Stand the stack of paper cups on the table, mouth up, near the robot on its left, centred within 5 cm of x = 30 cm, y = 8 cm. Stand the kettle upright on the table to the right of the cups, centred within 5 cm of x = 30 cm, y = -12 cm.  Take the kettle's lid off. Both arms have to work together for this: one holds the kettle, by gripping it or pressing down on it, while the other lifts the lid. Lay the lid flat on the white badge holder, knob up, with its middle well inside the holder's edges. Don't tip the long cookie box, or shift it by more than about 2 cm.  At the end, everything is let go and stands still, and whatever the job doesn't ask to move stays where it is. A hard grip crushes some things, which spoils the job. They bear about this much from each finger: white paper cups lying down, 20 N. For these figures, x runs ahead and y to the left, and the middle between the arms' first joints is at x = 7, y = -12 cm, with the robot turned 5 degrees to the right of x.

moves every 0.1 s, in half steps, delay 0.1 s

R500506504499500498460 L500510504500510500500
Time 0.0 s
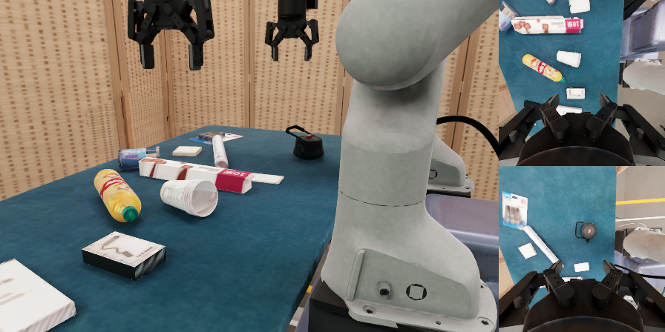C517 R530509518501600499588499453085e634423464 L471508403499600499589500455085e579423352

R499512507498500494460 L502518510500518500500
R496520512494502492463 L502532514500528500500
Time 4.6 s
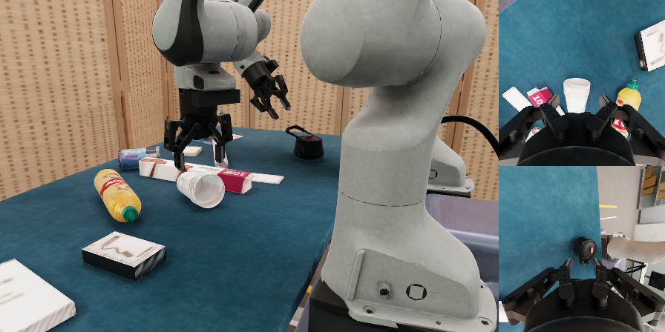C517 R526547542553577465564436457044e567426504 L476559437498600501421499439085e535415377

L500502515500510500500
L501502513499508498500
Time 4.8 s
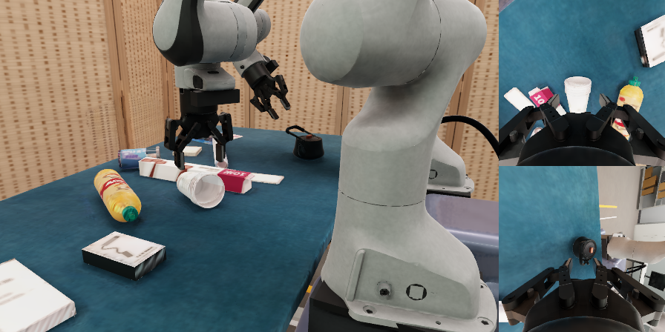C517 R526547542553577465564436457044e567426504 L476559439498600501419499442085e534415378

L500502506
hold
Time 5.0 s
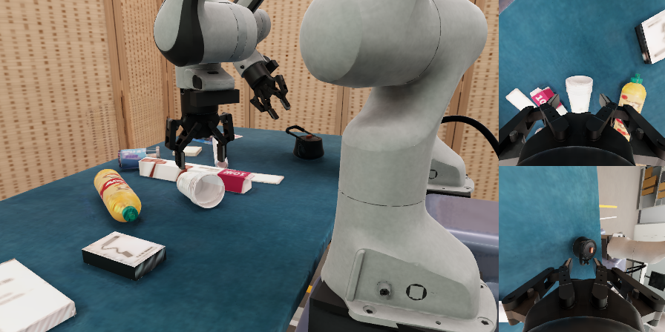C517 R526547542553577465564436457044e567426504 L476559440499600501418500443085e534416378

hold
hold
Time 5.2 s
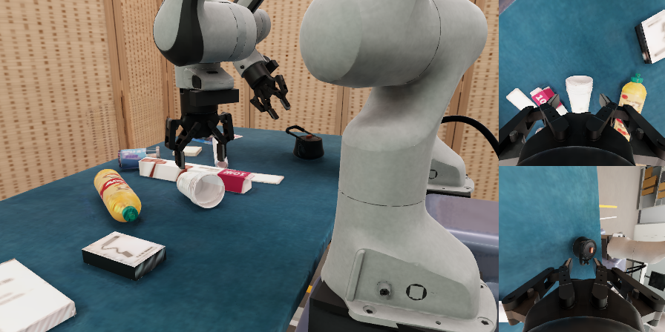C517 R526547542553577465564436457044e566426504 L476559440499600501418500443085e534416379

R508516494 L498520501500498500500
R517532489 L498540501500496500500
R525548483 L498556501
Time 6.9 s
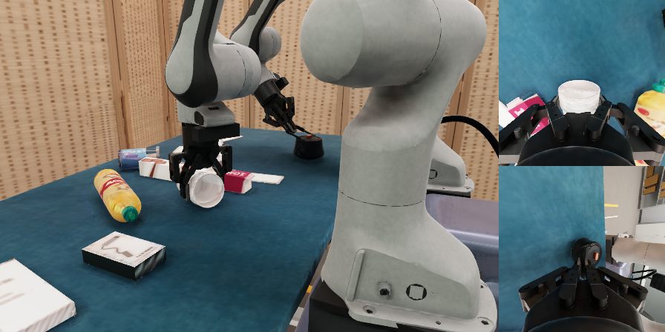C517 R534560537553577464564436457006e566427505 L476575440499600501418500442071e525421394

R500500500500500500494
R500500500500500500494
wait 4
R500488500 L500484500
R500476500 L500466500
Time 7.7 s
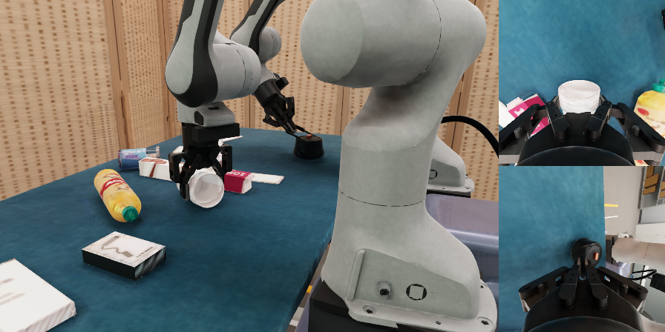C517 R534560537553577464564436457006e566426505 L476575440499600501418500442071e526421393

R500468500 L499460498
R502468499 L501466497
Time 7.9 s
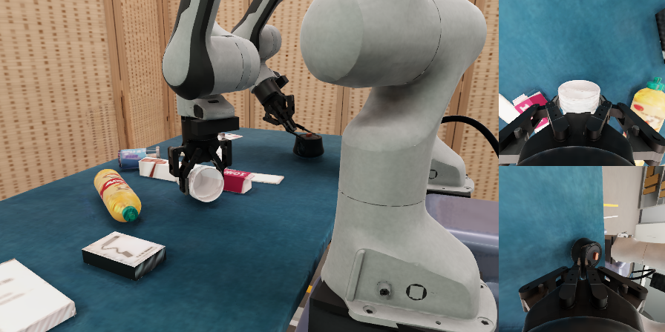C517 R534557537553577464564436457006e567425504 L476570440499600501418500442071e528419389

R502482499 L502488499
R503492501
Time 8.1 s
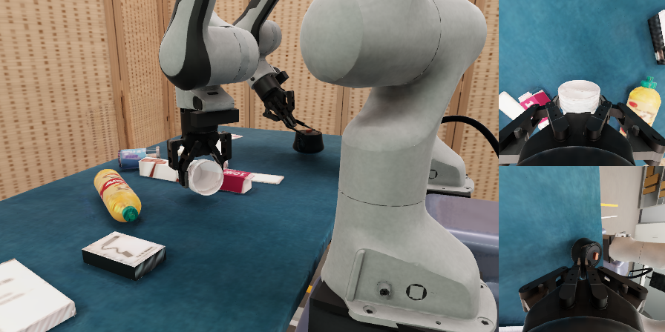C517 R534555537553577464564436457006e568425503 L476568440499600501418500442071e529418387

hold
hold
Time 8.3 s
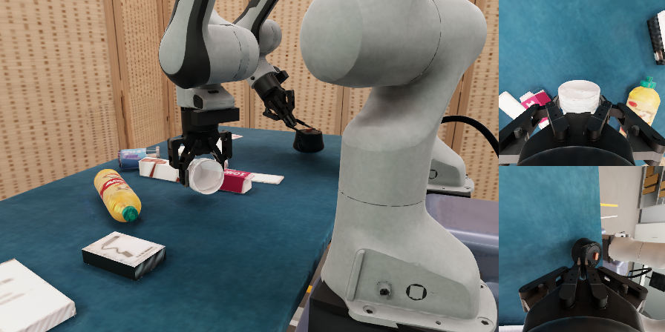C517 R534555537553577464564436457006e569425503 L476568440499600501418500442071e529418387

hold
hold
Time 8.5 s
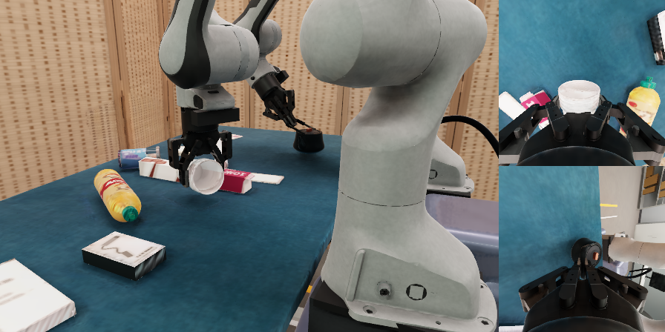C517 R534555537553577464564436457006e569425503 L476568440499600501418500442071e529418387

hold
hold
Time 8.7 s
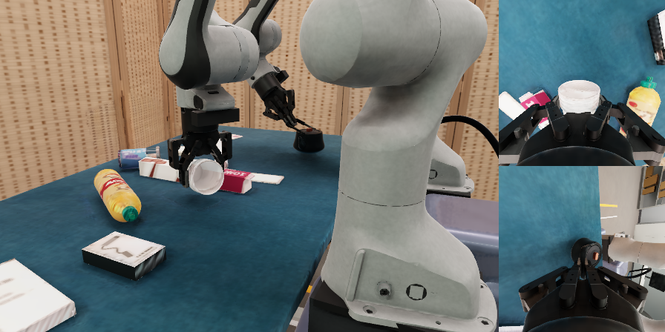C517 R534554537553577464564436457006e569425503 L476568440499600501418500442071e529418387

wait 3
R496494486 L504494494499494492500
R495488472500504500494 L508488488496488486500
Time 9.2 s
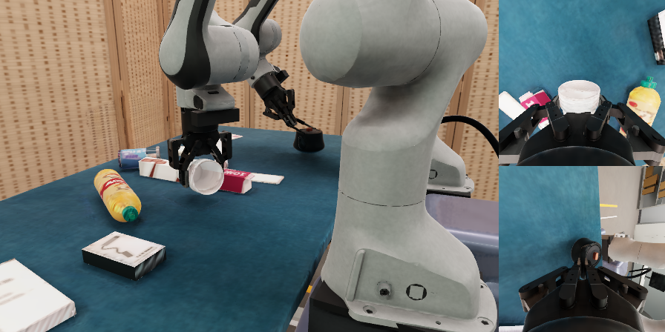C517 R534554537553577464564436457006e569424503 L477568439501600501420501440071e529418387

R489480453500510500494 L513478479494482476500
R488478444501512502494 L516474476494478470500
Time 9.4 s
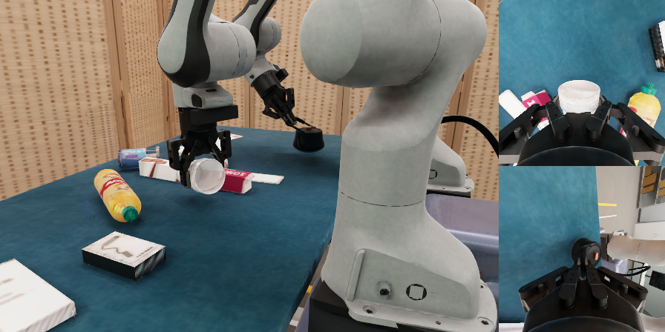C517 R533552533553577463562436456006e570423502 L477567438506600499423504436071e529418386

R487482436501512502494 L517474473493478468500
R486486430500514500494 L514476477494480470500
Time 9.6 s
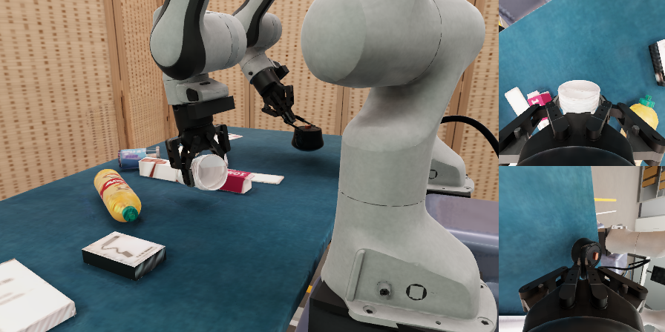C517 R532550527551577462561436453006e572422499 L479564435518598498430511430071e530417384

R485496428498514501494 L516476476494480470500
R484500431498514501494 L516476476494478470500
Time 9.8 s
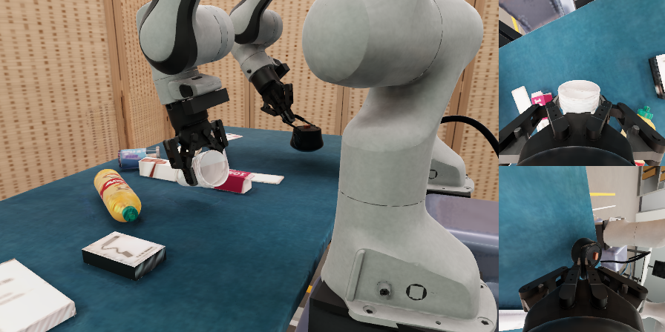C517 R531549520549577459558436450006e574420497 L481562433528596497437517424071e529417383

R491502458501508502494 L507486486497488482500
R491502458501508502494 L510488487497488482500
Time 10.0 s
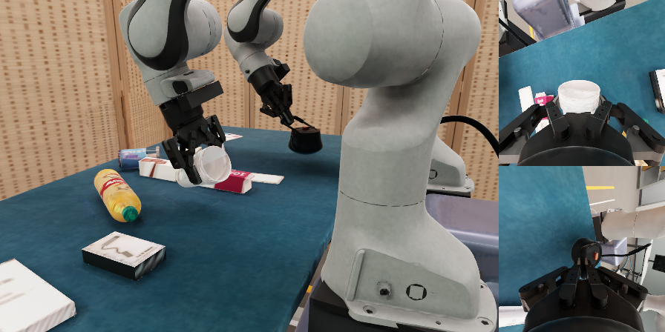C517 R529549513548577457556436448006e575420495 L482560430538593498445521419071e528417383

R486502445501514502494 L518486482494482474500
R484504424498516501494 L517482469493478468500
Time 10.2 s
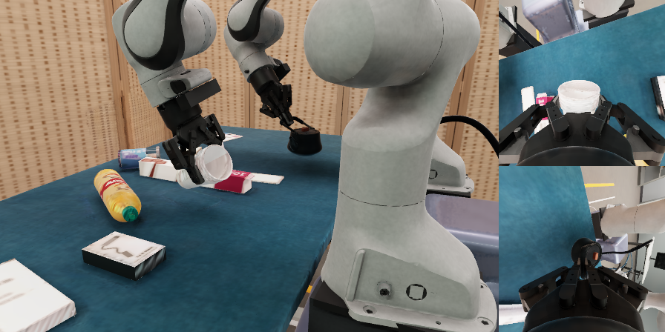C517 R528548509546577455554436445006e577419494 L484559429544590499451523416071e527418383

R484504424500514500494 L513486469494478470500
R490504461501508502494 L513494484497488482500
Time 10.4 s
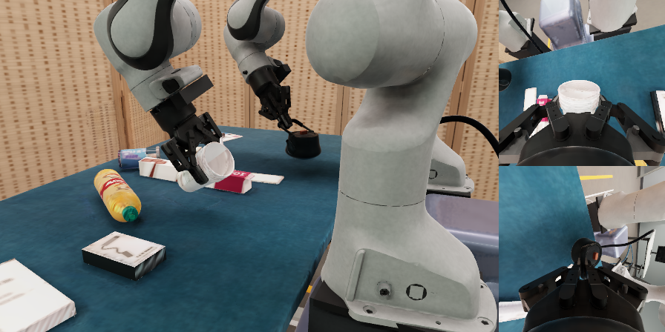C517 R527549501544576453551436443006e578419492 L486557425554584501461526412071e525418383

R488502462501508502494 L513498484495488483500
R486502445498514501494 L519494477494482474500
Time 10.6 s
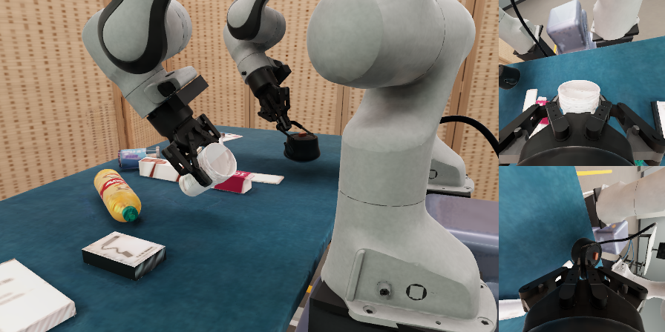C517 R526549497542577452549436441006e579418490 L487557424560580503469527409071e523419385

R489502453498510501494 L514498477496488480500
R490504454501508502494 L506498478498488484500
